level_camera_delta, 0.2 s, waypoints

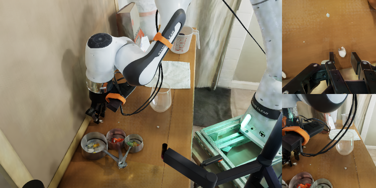R -158 661 648, -14 99 7, -44 0 -90, 34. Camera 680, 0 64 77, 100 0 0

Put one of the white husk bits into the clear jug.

R500506500499503501501
